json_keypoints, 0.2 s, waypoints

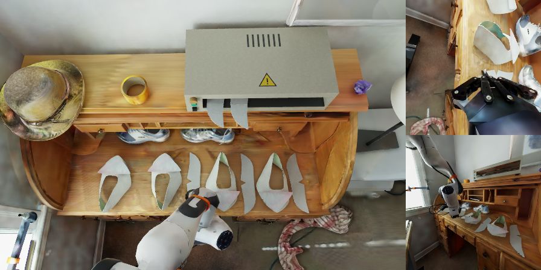R 455 -37 184, 37 47 -80, 86 15 48, 3. Camera 335 -145 1435, 34 8 -94, 16 -99 -2
{"arm": {"points": [411.1, -93.3, 280.5, 444.8, -38.7, 178.5, 465.0, -35.2, 189.7]}}

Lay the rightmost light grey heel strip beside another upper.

{"arm": {"points": [408.4, -94.3, 274.3, 444.9, -36.9, 174.9, 462.1, -34.2, 184.9]}}
